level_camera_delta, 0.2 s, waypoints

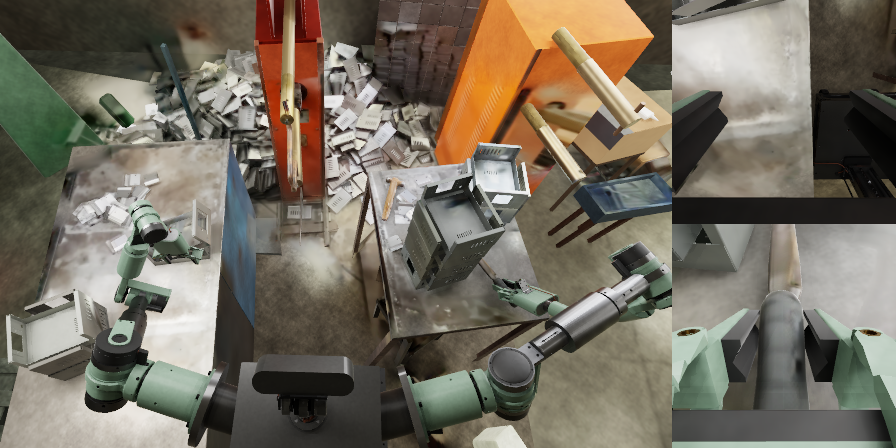R 600 1341 502, -36 70 61, 89 6 46, 31. L -488 1201 528, 0 100 1, 100 0 -3, 75. Camera 1385, 1 87 49, 100 -1 0

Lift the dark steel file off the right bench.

R506495489501501500469 L498500500500500500500
